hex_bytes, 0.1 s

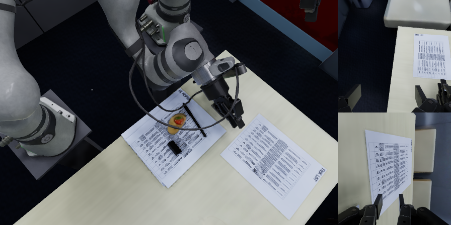R 221 683 227, 56 47 -69, 31 -88 -35, 31. L 352 394 410, 36 88 -31, -67 1 -74, 88. Camera 755, 0 93 36, 100 0 0

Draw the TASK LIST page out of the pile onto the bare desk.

7FE80B7F6800800800A74800800800800800800000
